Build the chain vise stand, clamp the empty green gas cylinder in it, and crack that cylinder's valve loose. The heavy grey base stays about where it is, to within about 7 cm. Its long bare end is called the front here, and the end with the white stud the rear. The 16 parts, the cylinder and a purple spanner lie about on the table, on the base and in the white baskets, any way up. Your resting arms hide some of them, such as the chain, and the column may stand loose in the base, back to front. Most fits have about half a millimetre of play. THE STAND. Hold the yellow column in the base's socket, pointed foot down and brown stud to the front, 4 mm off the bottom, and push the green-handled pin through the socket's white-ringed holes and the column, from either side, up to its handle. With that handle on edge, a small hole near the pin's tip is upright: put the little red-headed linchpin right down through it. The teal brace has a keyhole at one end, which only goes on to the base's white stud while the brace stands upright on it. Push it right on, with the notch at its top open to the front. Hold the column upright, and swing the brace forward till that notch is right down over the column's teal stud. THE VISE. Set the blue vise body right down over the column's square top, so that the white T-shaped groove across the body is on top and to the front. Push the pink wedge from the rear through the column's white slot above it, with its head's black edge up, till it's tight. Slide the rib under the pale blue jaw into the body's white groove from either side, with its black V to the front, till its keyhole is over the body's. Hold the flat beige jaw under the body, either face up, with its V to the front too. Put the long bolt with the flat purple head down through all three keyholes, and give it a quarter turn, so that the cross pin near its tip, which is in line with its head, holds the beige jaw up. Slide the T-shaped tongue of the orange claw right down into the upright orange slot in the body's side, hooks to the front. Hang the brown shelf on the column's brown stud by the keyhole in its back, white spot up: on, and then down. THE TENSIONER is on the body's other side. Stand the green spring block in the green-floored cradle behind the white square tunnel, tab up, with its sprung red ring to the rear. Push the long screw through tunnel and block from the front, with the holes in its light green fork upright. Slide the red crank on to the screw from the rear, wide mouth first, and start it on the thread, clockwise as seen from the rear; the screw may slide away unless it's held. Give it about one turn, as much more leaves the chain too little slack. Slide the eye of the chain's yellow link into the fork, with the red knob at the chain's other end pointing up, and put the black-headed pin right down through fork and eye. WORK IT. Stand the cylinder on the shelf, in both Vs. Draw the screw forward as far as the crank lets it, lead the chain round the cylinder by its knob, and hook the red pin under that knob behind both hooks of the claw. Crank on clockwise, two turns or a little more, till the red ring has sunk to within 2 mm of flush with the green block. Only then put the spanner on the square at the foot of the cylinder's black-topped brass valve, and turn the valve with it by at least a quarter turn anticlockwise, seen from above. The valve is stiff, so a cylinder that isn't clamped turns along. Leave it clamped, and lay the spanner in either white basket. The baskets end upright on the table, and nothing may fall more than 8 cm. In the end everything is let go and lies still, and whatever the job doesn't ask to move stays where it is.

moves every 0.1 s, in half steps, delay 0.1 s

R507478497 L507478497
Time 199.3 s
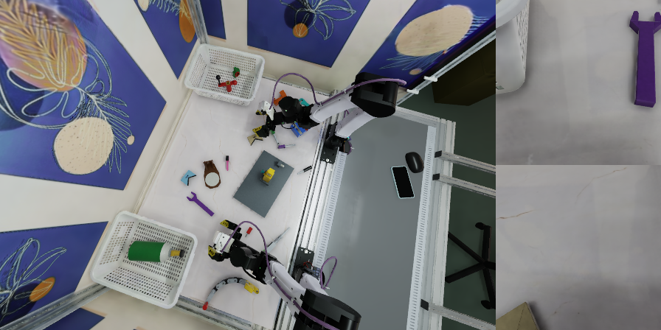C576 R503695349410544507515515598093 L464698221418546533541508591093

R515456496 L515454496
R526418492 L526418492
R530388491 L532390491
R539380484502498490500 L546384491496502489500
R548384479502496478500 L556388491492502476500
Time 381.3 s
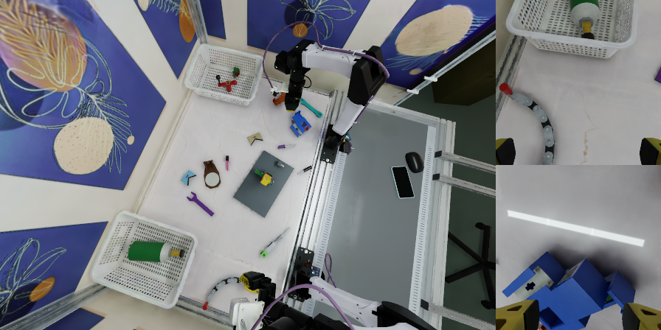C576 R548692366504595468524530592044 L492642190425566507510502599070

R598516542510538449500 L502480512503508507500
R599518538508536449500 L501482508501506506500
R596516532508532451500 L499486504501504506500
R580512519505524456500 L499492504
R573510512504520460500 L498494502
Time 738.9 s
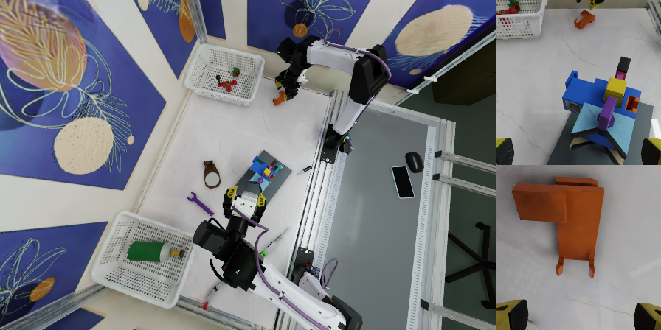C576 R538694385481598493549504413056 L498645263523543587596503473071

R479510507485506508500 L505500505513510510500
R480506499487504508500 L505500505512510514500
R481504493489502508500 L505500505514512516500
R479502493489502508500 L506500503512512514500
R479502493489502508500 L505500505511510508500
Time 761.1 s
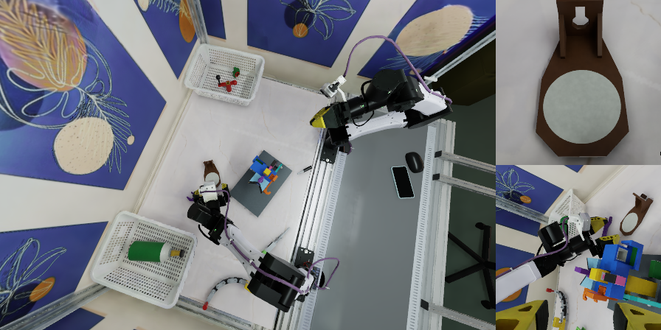C576 R547630315408529472510584553034 L457701272478560577597503525093

R522418502503496533500
R521422497505492531500
R521426497503494529500
R520424499505494531500
R521426493505492529500
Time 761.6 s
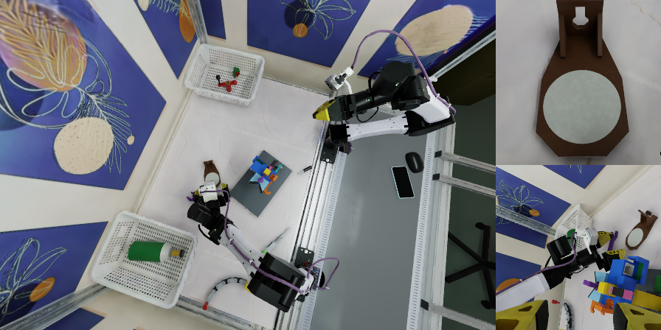C576 R548624318406523475507585553034 L457701272478560577597503525093

R519430493505492529500
R520434491506492527500
R518440489506492525500
R516442488506492525500
R516444488506494525500
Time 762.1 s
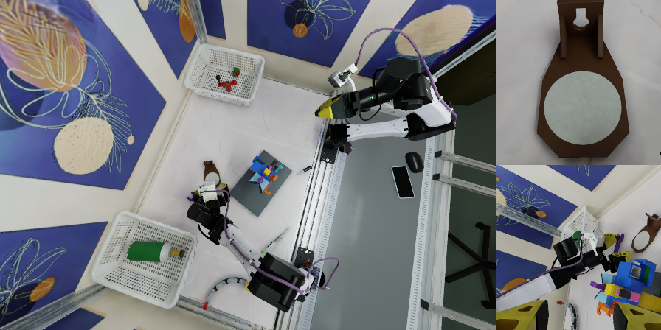C576 R548622318406521475505585553034 L456700272478560577597503525093

R516446490506494525500
R515446494506496525500
R512448500506500523500
R510454500505500521500
R504470499502500512500
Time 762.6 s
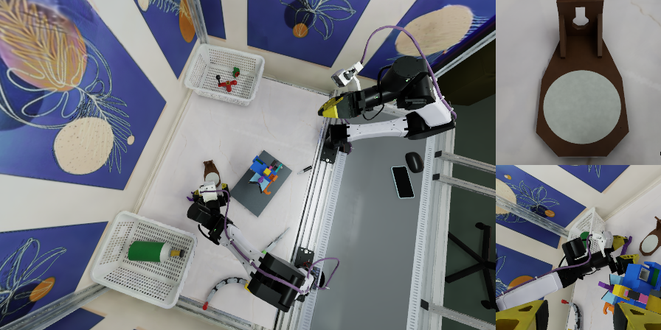C576 R550617317405516472498584554034 L457700272478560577597503525093

R500488502501500506500
R497498504
hold
R499504496
R501506492
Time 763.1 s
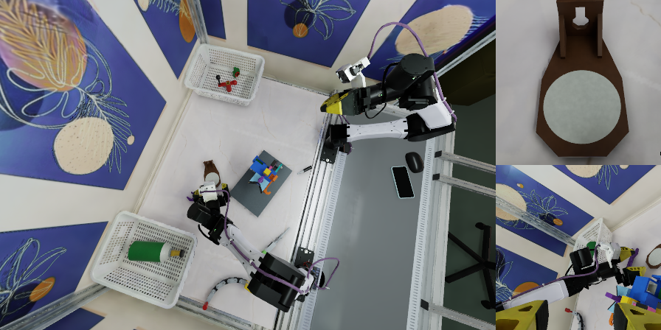C576 R550614318404511474494583555034 L457700272478560577597503525093

R499506494
R499506496
R498504500
R498504502
R498506502
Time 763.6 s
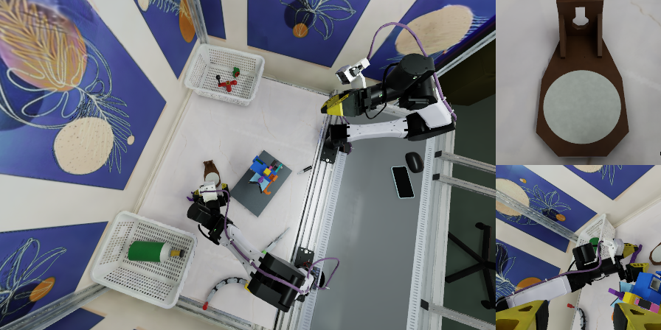C576 R550614317405511472493583555034 L457700272478560577597503525093

R498506502
R497504504
R498504502
R498504502
R498504502
R498504502
R498504502
R501464520506510511500
R502422537512516524500
R491392553521520530500
R481380554531516531500
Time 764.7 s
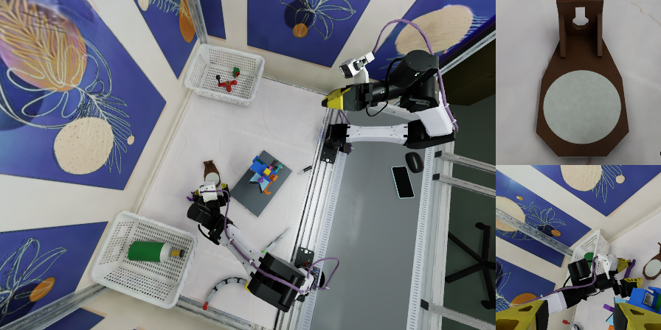C576 R550609323401507484497582557034 L457700272478560577597503525093

R465414543531502519500
R453452541527496508500
R450474548524498504500
R467480529518498503500
R471486532516500501500
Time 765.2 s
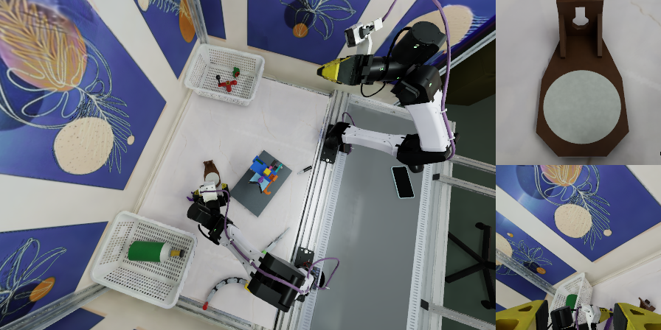C576 R542599337400502496499574567034 L457700272478560577597503525093

R470492538514500500500
R461500554515504496500
R467504543511502496500
R465514541507502493500
R469514542507502493500
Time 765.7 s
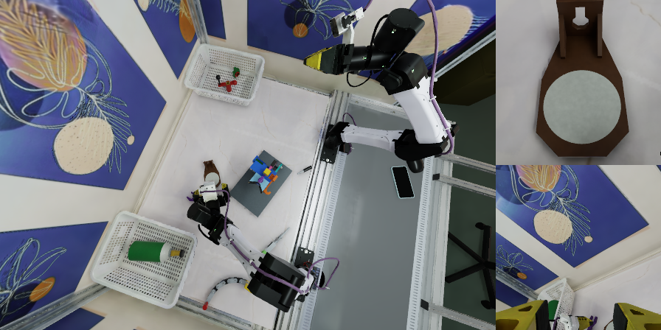C576 R534602347400507499505572570034 L457700272478560577597503525093

R465520553507504493500
R473514542507504495500
R471522542507502493500
R469528544508502491500
R465536555506504489500
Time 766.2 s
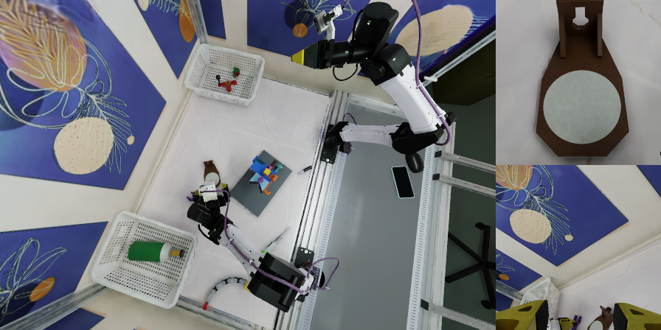C576 R527608356401515501512572569034 L457700272478560577597503525093

R473526542506504491500
R473532544506506491500
R470536548508506489500
R467542553508508487500
R472536546506506489500
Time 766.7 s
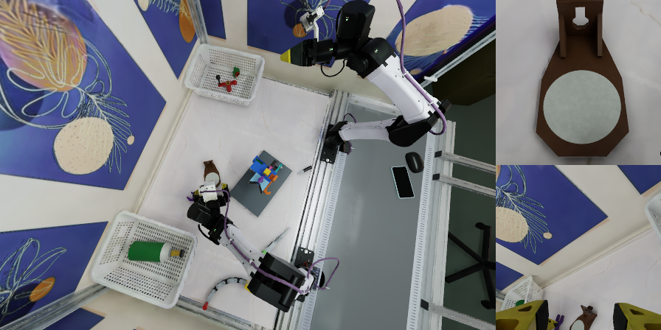C576 R521617365403524503519571568034 L457700272478560577597503525093

R472540546508506487500
R470538546510506487500
R465548555510506485500
R471534544510504489500
R471532544512504488500
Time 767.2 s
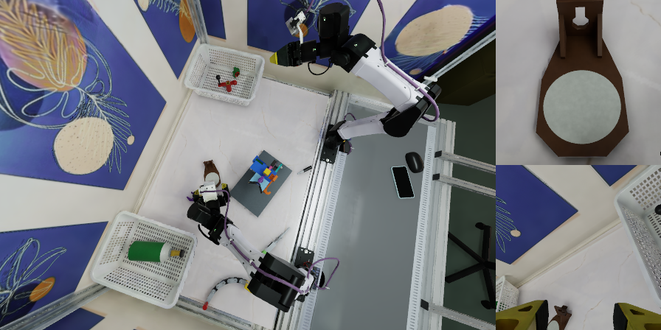C576 R515629374406535506530568567034 L457700272478560577597503525093

R468530545514504488500
R461540552517504484500
R469534542512504488500
R469536542514502486500
R465534543518502487500
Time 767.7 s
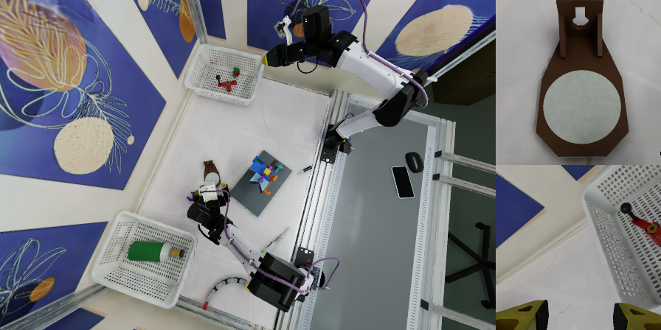C576 R510640382411544510539562568034 L457700272478560577597503525093

R457542552521502483500
R465534539516500486500
R467536541519500485500
R464534545521500485500
R455544553523500483500
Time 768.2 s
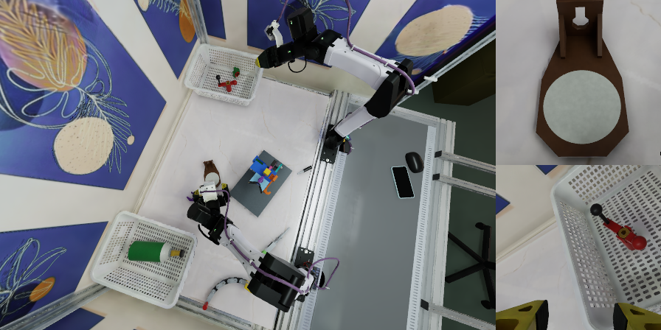C576 R505649390416553514546553571034 L457700272478560577597503525093

R465538541518500487500
R465542543521500485500
R464538549523500483500
R454542557527498482500
R462536545523498485500
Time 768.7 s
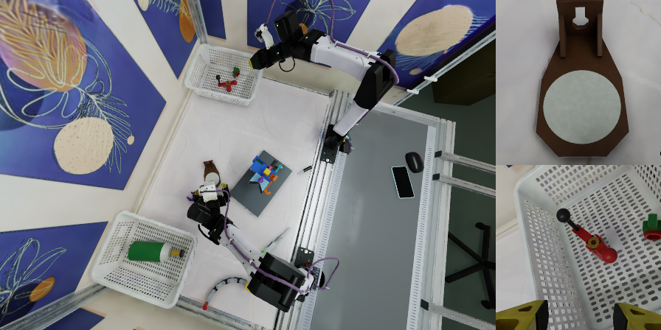C576 R499659399422560520551541576034 L457700272478560577597503525093

R466542545523498483500
R464542549525498482500
R454546559530498481500
R464540545523500483500
R471542540521500483500
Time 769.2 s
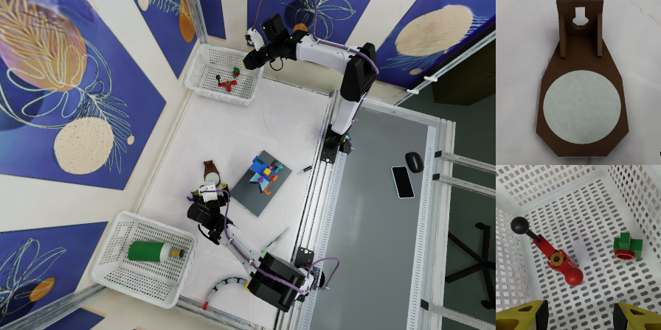C576 R492669408429566527554525580034 L457700272478560577597503525093

R473536538521498483500
R469530542523498485500
R470534536520498487500
R478528525516498488500
R480524521514498490500
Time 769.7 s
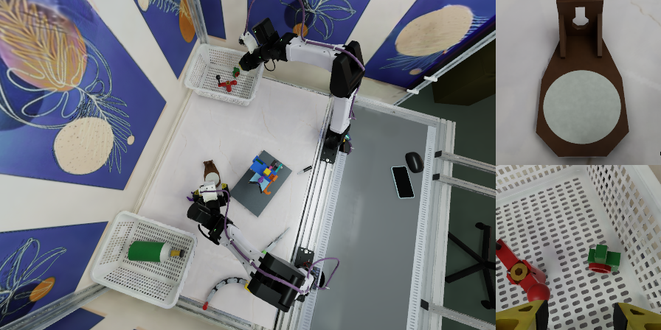C576 R489676414436569533555512582034 L457700272478560577597503525093

R480516521511498492500
R479516519511498494500
R481518515509500493500
R482522513509500493500
R482520513507498493500
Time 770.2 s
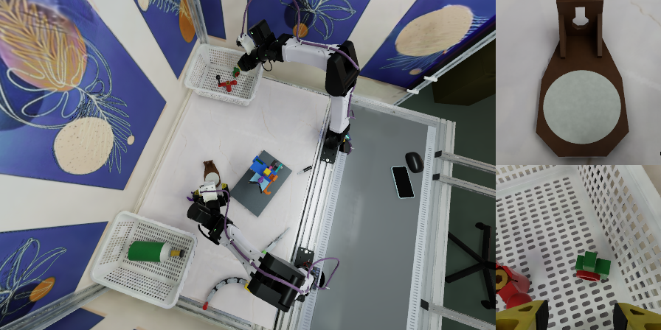C576 R487679417438570536555506583034 L457700272478560577597503525093

R482518513507498493500
R484512510507498495500
R487512504505500495500
R488510502
R488510502
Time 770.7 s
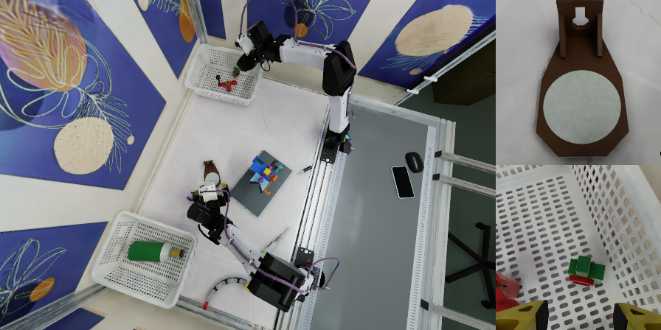C576 R486680419439570538555502583034 L457700272478560577597503525093

R488510500
R490510500
R492510499
R496506499
hold
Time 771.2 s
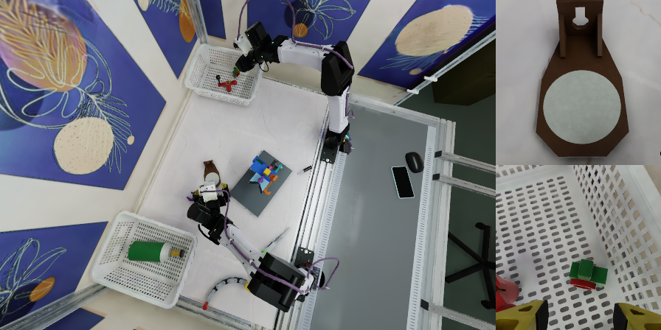C576 R485681419440570539555501584034 L457700272478560577597503525093

hold
hold
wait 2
L498512510
L496526522
L495536532502502500500
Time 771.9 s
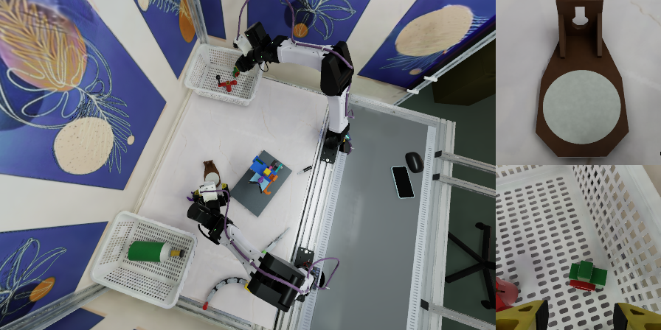C576 R485681419440570539555500584034 L457701272479560577597503524093

L490534535
L485522530
L482506525505496505500
L480500523505496505500
L480500521505494505500
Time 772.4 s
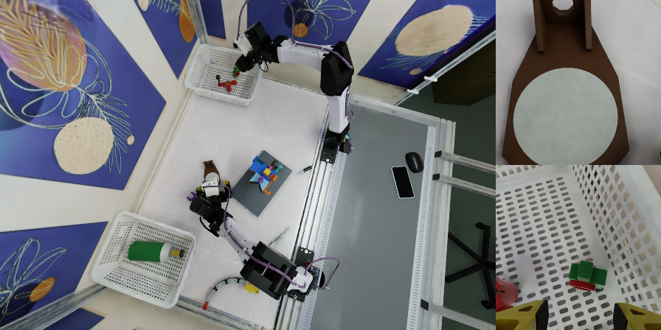C576 R485681419440570539555500584034 L458709277482561577598501521093

L481504519503494505500
L483508517502494502500
L483506517502494502500
L481504515501494504500
L484502510501492504500
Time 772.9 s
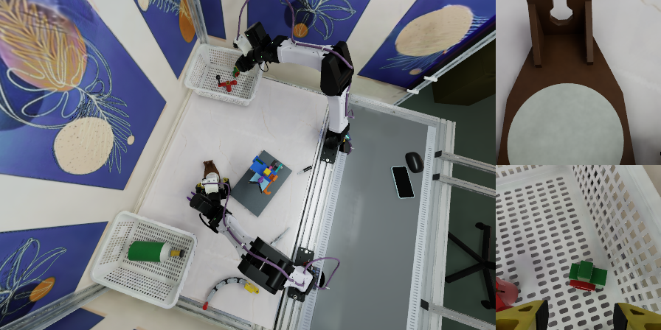C576 R485681419440570539555500584034 L457710280483560578598502520093

L485502506501492504500
L486502502502492502500
L486502502500492502500
L486502500500492502500
L486502500500492502500
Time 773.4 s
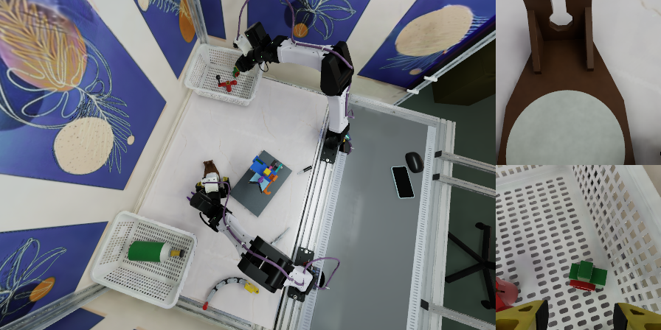C576 R485681419440570539555500584034 L456710281482560578598502520093

L488502500500494502500
L490502500
L494502499
L496502499
hold
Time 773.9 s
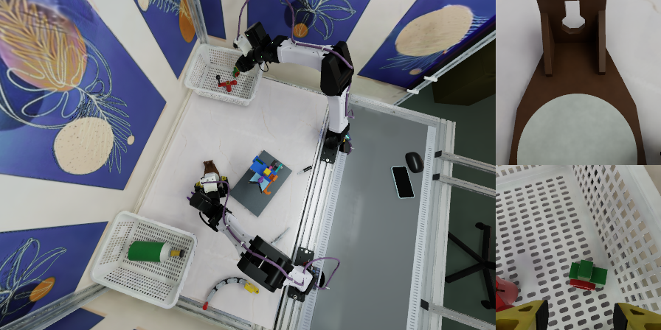C576 R485681419440570539555500584034 L455710281480559578597503523093

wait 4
L502504498
L502504498
L502504498
L502504498
L502502498
L502502498
hold
L502502498
hold
L502502498
L502502498500500500460
L502502498500500500460
L502502498500500500460
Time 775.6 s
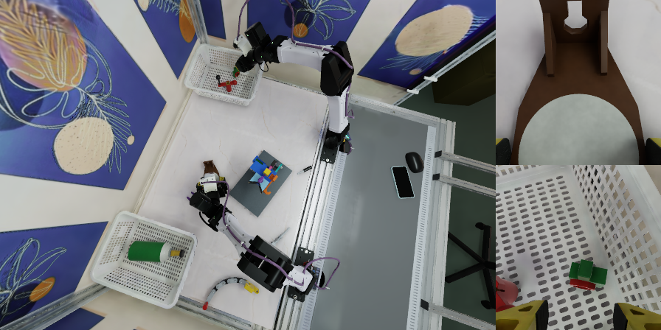C576 R485681419440570539555500584034 L454710282479559578597503523074

L502502498500500500460
L502502498500500500460
L502502498500500500460
hold
hold
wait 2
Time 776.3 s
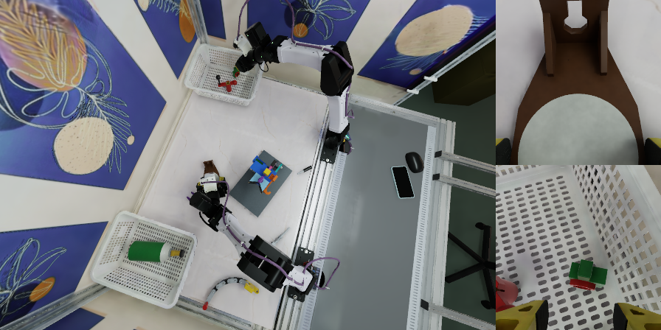C576 R485681419440570539555500584034 L454710282479559578597503523074

hold
hold
L502502498
L502502498
L503480496
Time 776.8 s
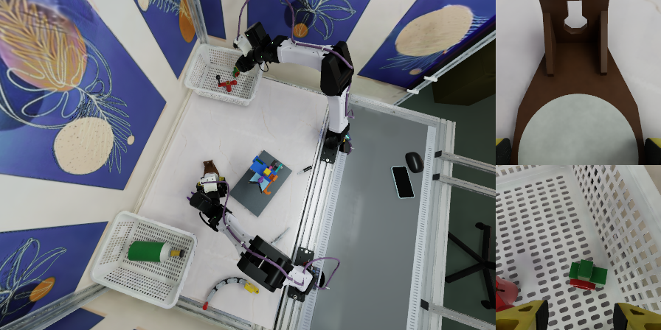C576 R485681419440570539555500584034 L454710282479559578597504523074

L505460495
L520428477490512496490
L533398457483524493490
L548378439481538495490
L552366429484548499490
L557382422492554501490
L565404424494558501490
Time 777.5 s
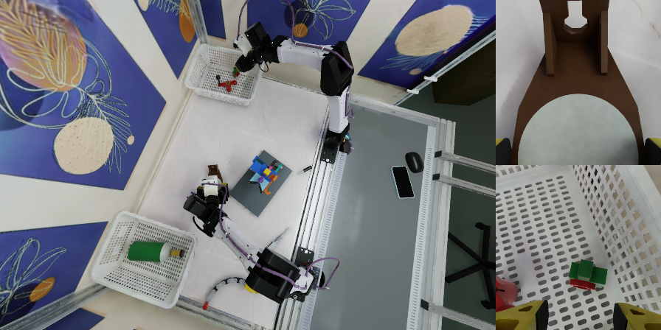C576 R485681419440570539555500584034 L460701273492570571600503509074

L577438427498562498490
L584456435501564494490
L589462442507564493490
L591464450514564490490
L598466457520560487490
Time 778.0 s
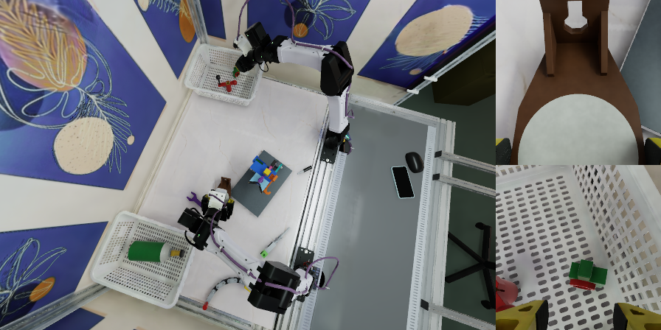C576 R485681419440570539555500584034 L470699259515576563597502475074

L605466466527558484490
L603468478532550481490
L602470484534544479490
L581472491528530478490
L568468503528520480490
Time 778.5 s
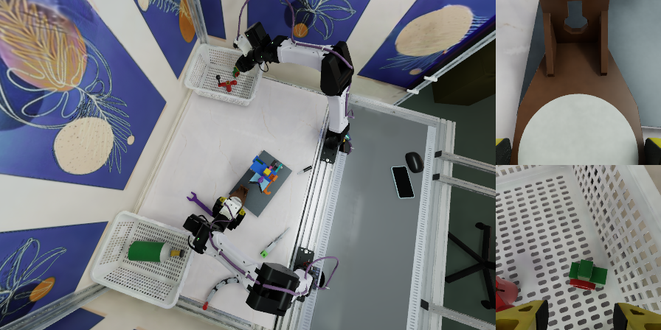C576 R485681419440570539555500584034 L484699253537570561584504445074

L559466512525512482490
L559466514524510480490
L544460515521506483490
L535454522518502487490
L535454524514500486490
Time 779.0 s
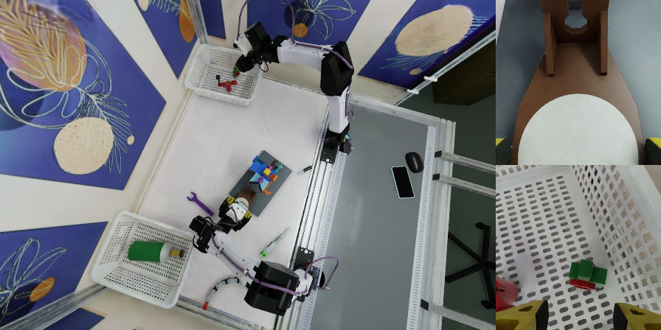C576 R485681419440570539555500584034 L491700252544565562579505439073

L532454526514500488490
L528450529514498490490
L523448530514496490490
L521446530514494490490
L516442525514494490490
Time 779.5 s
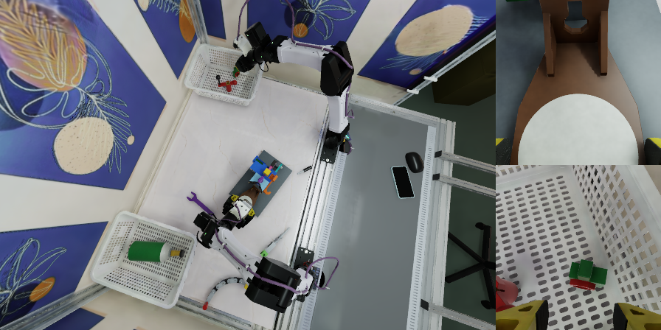C576 R485681419440570539555500584034 L495702255547564561577504436073

L513442520514494490490
L512440516514494490490
L510440516513494492490
L512440514513494492490
L512440514513494492490
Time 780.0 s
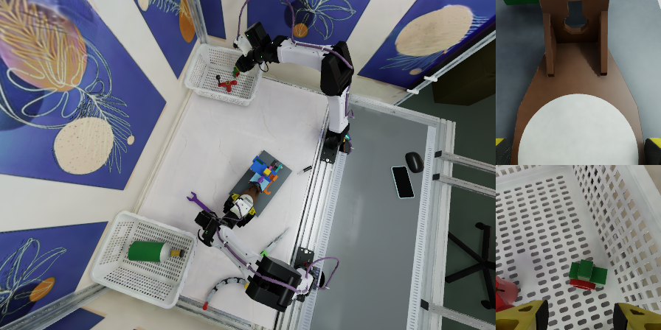C576 R485681419440570539555500584034 L495701256547563562577504437073

L512448512513496492490
L513464508508496489490
L513484504504498488490
L510494500499500492490
L504498499
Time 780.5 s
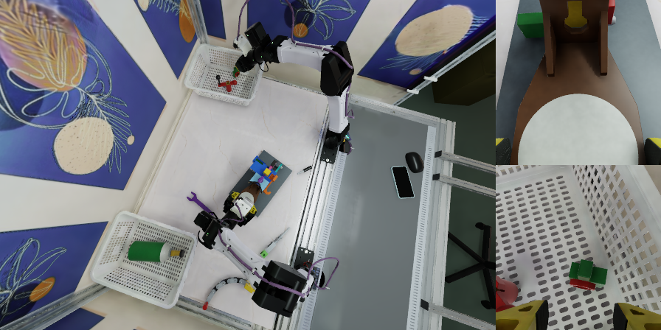C576 R485681419440570539555500584034 L496694258547558567579506439073

hold
hold
L496502501
L494502501
L494502501
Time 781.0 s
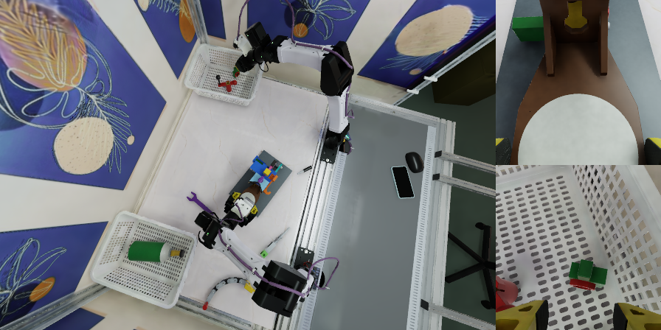C576 R485681419440570539555500584034 L497694257548558566579504439073

L496502501
L498504500
L498506500
L498504500
L498504500
L498504500
L498506500
L498506500
L498506500
L503504505
L507502509
L508502511
L510500514
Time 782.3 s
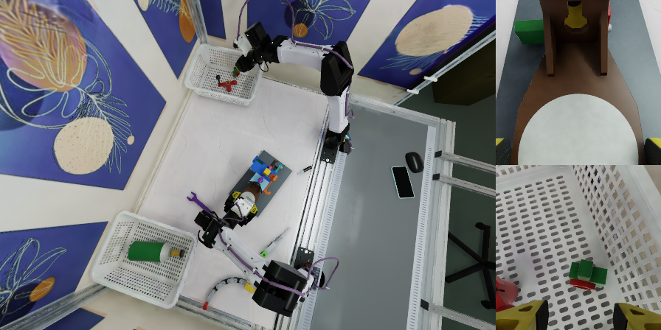C576 R485681419440570539555500584034 L497693258548558566579505438073

L508500515
L506500515
L506498513
L505498509
L503498505
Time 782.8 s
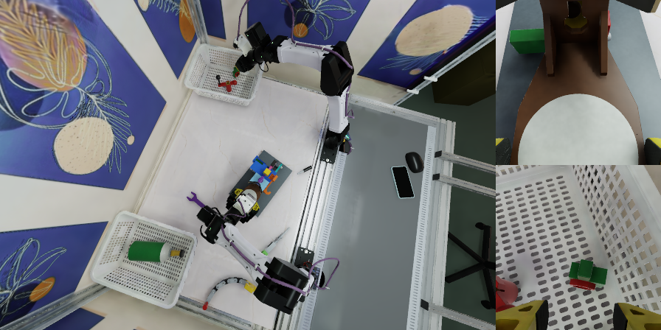C576 R485681419440570539555500584034 L499694261549558565578504437073

hold
hold
L502496500
L500494500
L498490502
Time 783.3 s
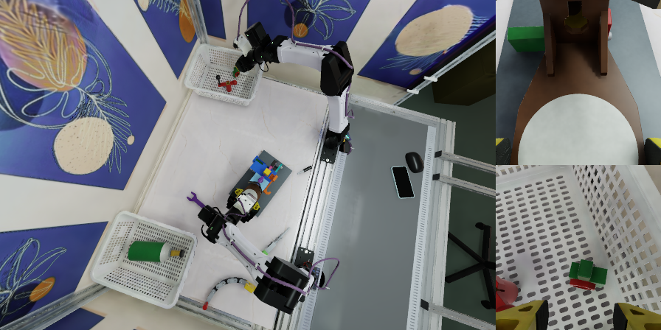C576 R485681419440570539555500584034 L500695261549558565579503438073

L498490502
L500496502
hold
hold
hold
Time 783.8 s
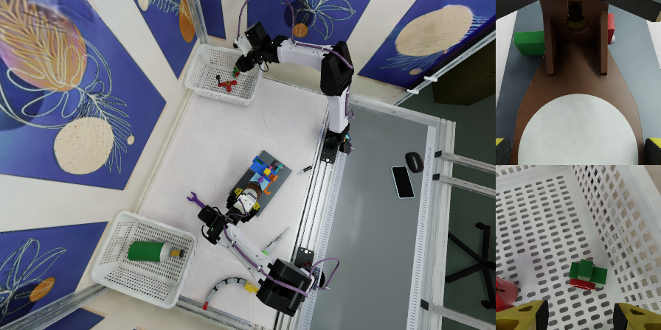C576 R485681419440570539555500584034 L499693261547558566579505439073

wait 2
L502500500
L503500505
L507500507
L507498509
L507498509
L509496510
L510496512
